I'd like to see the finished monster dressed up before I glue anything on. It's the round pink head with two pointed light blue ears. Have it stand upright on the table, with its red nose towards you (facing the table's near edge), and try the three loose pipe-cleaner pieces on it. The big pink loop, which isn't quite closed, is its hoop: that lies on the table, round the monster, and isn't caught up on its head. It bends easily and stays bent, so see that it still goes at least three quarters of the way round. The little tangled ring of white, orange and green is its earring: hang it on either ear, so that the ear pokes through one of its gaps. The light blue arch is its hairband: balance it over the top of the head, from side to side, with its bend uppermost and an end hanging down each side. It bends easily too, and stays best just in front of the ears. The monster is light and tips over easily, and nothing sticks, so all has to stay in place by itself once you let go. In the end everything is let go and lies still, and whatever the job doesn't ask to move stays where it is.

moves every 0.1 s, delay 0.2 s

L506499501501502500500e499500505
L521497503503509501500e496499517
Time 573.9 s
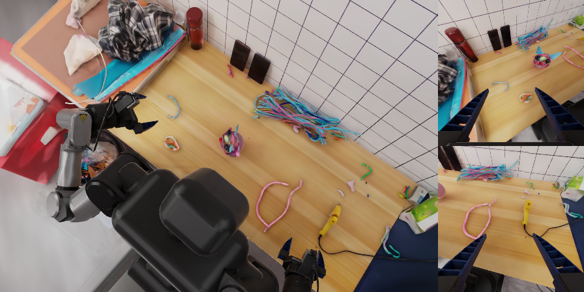C572 R586835262532562572592500460103e516764173 L444805379571559538547501411102e393781292

L541493504505519503500e493498536
L556491503508526504500e493494551
L563491498510531507500e495489560
L562492493511533509500e497482566
L554494490513534512500e501474568
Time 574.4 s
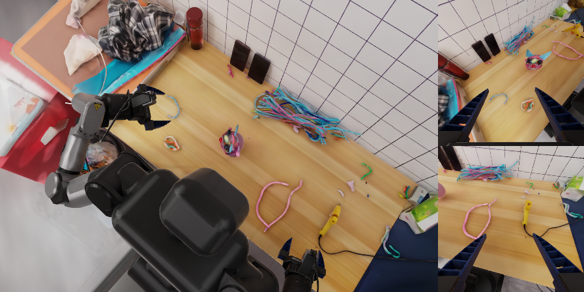C572 R586835262532562572592500460103e516764173 L462803380576561521518512402102e390778306

L542498489513532514500e504467564
L528501491513529515500e507462557
L515503495512524515500e508461547
L506503499510519514500e508464536
L501502501508513511500e507471525
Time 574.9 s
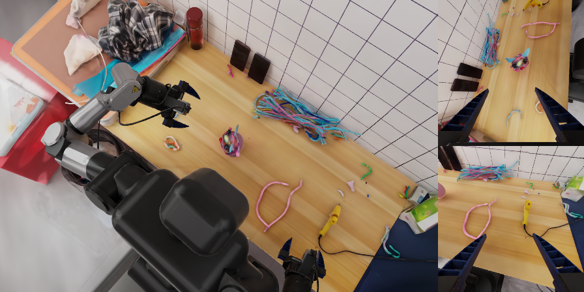C572 R586835262532562572592500460103e516764173 L484801376564577496459530414102e391764336

L499501502505507507500e504482514
L499501501502503503500e502493506
hold
hold
hold
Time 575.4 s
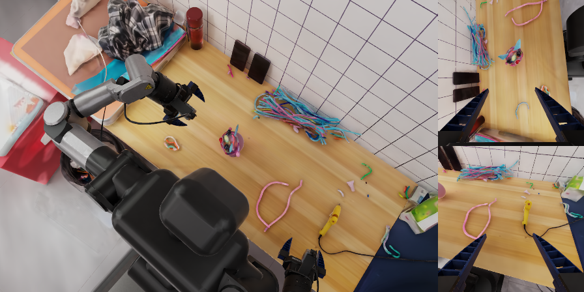C572 R586835262532562572592500460103e516764173 L484802376552585494441531425102e393753347

hold
L501500500e501500501
L505502499500502500500e504502503
L510505497499504499500e508505505
L516508495498505498500e512508508
L521510492497507498500e516510510
L526511490498509498500e521511513
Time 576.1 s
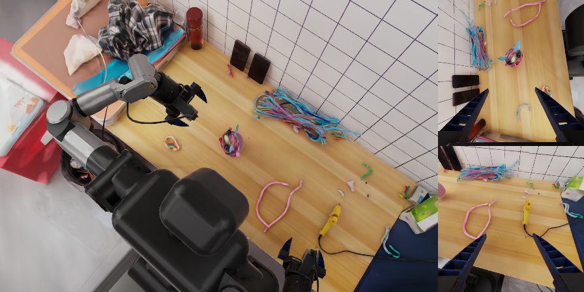C572 R586835262532562572592500460103e516764173 L488804375552585490438530428102e397755349

L529513487498511499500e525510515
L532514485498513499500e529509517
L534515483499515500500e533507518
L535515481500516501500e537505519
L534516481502517502500e540501518
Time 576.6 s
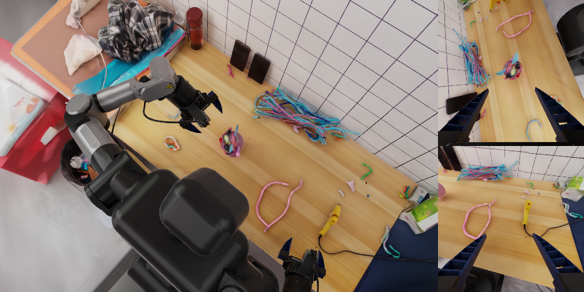C572 R586835262532562572592500460103e516764173 L501811369551583478426529440102e408759355

L532516482504519503500e542497518
L529516483505520505500e544493517
L525515487507519506500e544489515
L520514492509519506500e543485512
L516512498511519507500e542481510
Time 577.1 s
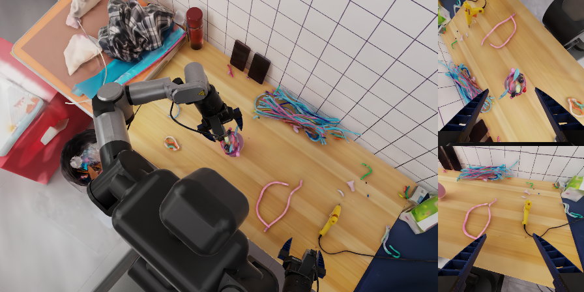C572 R586835262532562572592500460103e516764173 L517821360534589468407526473102e430757365

L513510504512518508500e541479508
L510507510513516508500e538477505
L507504516513514508500e534476503
L505501521513513507500e530477501
L503498522513511507500e525478499
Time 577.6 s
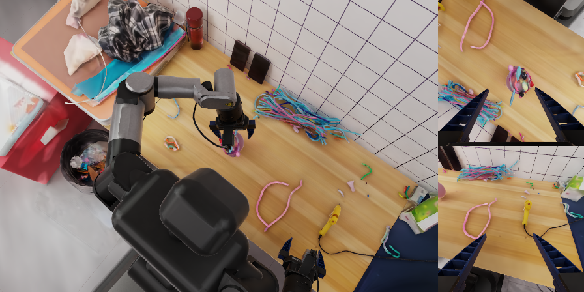C572 R586835262532562572592500460103e516764173 L523826363512597481401514508102e449747369

L502496522512509506500e521480498
L502495519510507505500e517484498
L502495516507505503500e512488498
L501497509504503502500e507493499
L501499503e503497499
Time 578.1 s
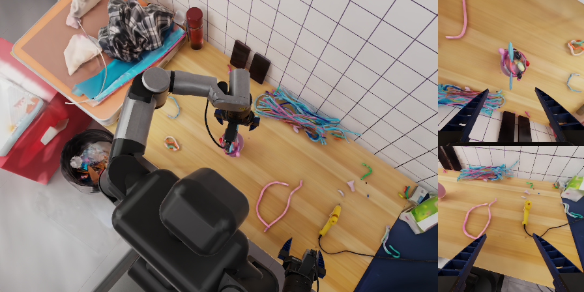C572 R586835262532562572592500460103e516764173 L523825373501600497403502523102e459739368

hold
hold
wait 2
R498502503500499501500e502502501
R493506512500498504500e506508504
R487512523500496508500e513516508
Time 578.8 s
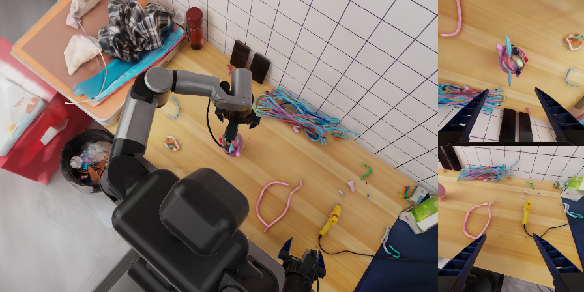C572 R585835262532562572592500460103e516765173 L524824374500600500403500525102e461737368

R481515532500494511500e520523512
R479518537498493513500e525527517
R478519539496492514500e530530523
R481518539493493513500e533530527
R485518535490495511500e535528531
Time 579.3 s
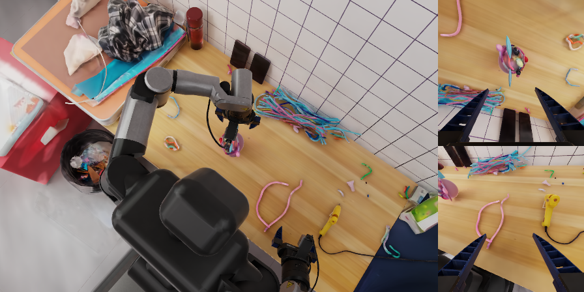C572 R576844275513568572593517467103e524774179 L524824374500600500403500525102e461737368

R490514532489496509500e536525534
R497512526487498506500e535521535
R504508522487500503500e533516535
R508503518488501501500e529512533
R511501513489502499500e524508528
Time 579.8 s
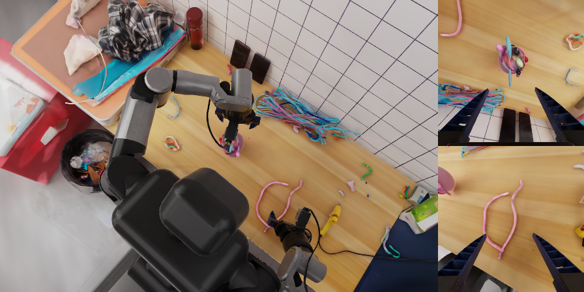C572 R571853290496584553590526465103e542787196 L524824374500600500403500525102e461737368

R510499510492503498500e519505522
R506499506496502499500e511502513
R503499503e505501505
hold
hold
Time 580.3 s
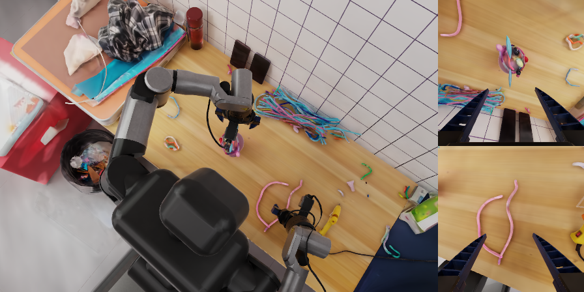C572 R575853294499590543589521459103e550790205 L524824374500600500403500525102e461737368

hold
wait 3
R500504501499500500460 L500506500500500500460
R500508502499500500460 L501512499500500500460
R499509504500500500460 L500515499500500500460
R499509505500500499463e510495498 L499515499500500500471
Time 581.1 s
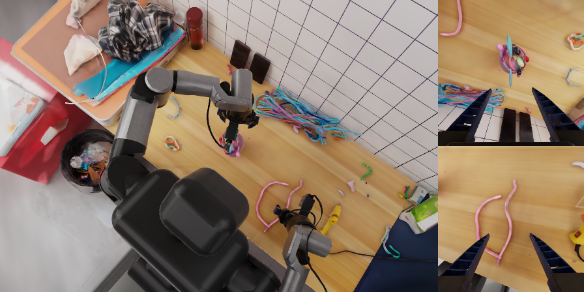C572 R575855294499591542589520459070e551790206 L524826374500600500403500525070e462738368

R499509505500500499475e513494498 L499516499500500500484e504501499
R500510503500498499490 L499516499500500500495e505501498
R500509503 L499514500
R501509503 L500514499
R500511506 L500516499
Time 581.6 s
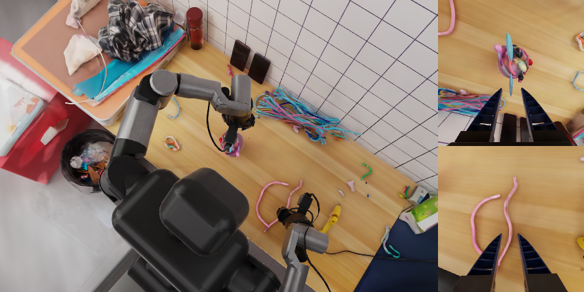C572 R575859296500591542589519459034e554789207 L524833374501600500403501525042e463740367

R499513507500500500500 L500515499
R499507505e505499504 L499509499
R499503503e506498501 L499506499
R501504502 L499505500
R499503501500500499467 L499504499499500500460
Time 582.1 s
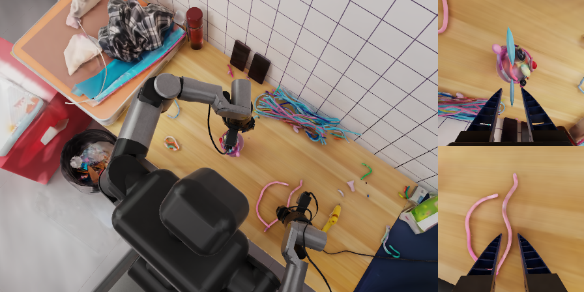C572 R575864298500591542589519459034e554789209 L525839373501600500403500525042e464743366

R499500501500500499467 L499502500499500500460
R498499502500500500481 L499501500500500500473
R498500501 L500500499500500500493
R498500502 L500500499500501500493
R498500502 L500500500500501500494
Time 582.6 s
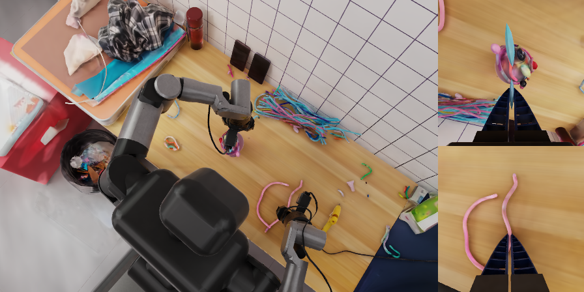C572 R576864298501591541589517459004e555789209 L525840373501600500403500525007e464744366

hold
R500498501 L497495500
R500496500 L495489501
R500496500 L494487502500499500494
R501496500 L492491503500492500494
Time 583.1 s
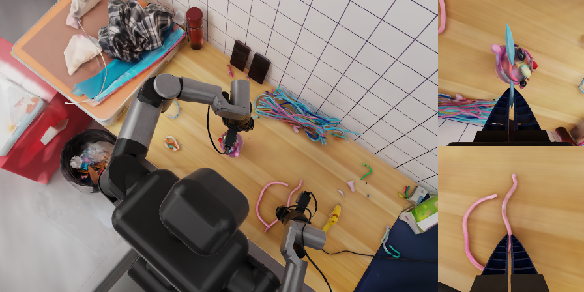C572 R575864298501591541589518459004e554789209 L524839373500600500403500525007e464743367

R501496499 L488495503500486500494
R501496499 L490497503500490500494
R501496499e508495497 L489499503500490500494
R501496499e509494497 L487499503500486500494
R502496500 L488500503500489501494
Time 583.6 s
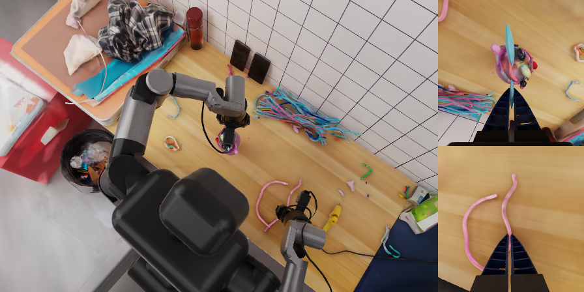C572 R575862298501591541589518459004e555789209 L519836374501600500400501509007e459740368

R501495501 L488500503500490500494
R501495500 L486499503500487500494
R501496500 L487499504500489501494
R502496500 L489500503500489500494
R501495500 L486500503500486500494
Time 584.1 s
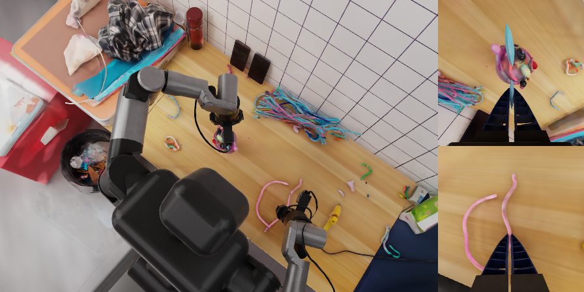C572 R575861298501591541589518459004e557788208 L513835376501600500401501485007e453739370

R502495500 L487500503500489501494
R502496500e509494497 L488500502500489501494
R502495500e510493497 L486499502500486500494
R501496500 L487500504501489500494
R500496501 L488500504501489500494
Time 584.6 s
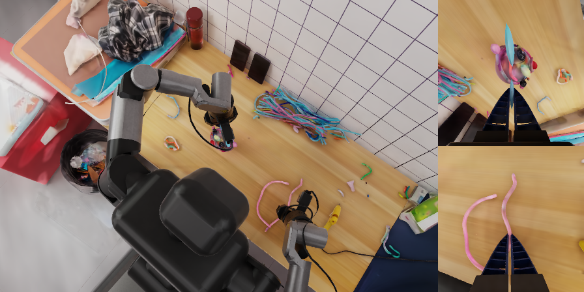C572 R575859298501591541589518458004e559787207 L507835377500600499407500462007e448738370

R500496500 L487499502500487500494
R501496500 L487499503500489501494
R501496500 L488500503500489500494
R502495500e509494497 L486500503500487500494
R502495500e510493497 L487500503500489500494
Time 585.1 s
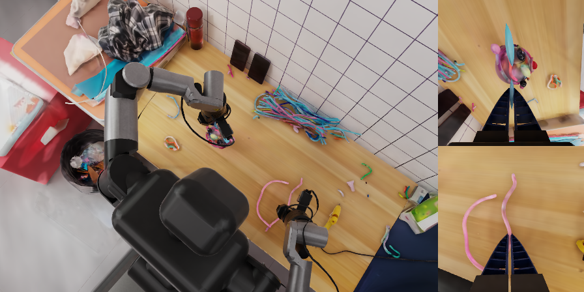C572 R575857298501591541589518459004e560786207 L501834378501600500418500443007e443736371

R501496500 L489500502500490500494
R500496500 L489499502500489500494
R500496500 L489499503500489501494
R501497500 L492500502500493500494
R502495500 L491497502
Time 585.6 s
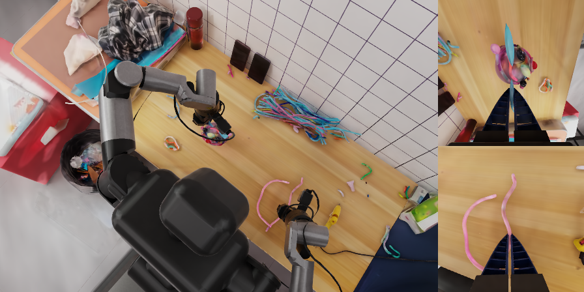C572 R575855298501591541589518459004e563784206 L496834379501600500433500426007e437735370

R502492500e510492498 L488494503
R502491500e511491497 L487492503
R501491500 L488492502
R500491500 L488492503
R501491500 L488492503
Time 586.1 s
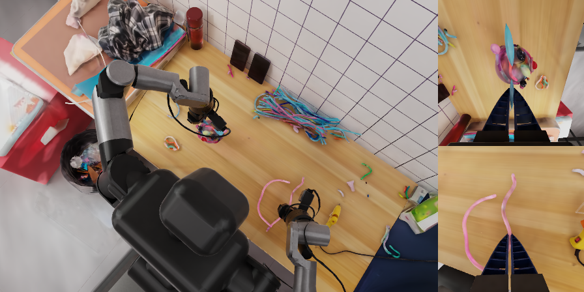C572 R575852298501591541589518459004e566781206 L489831381501600500436500423007e432732370

R502494500 L493495502
R502498500e506495499 L498498500
Re505496499
hold
hold
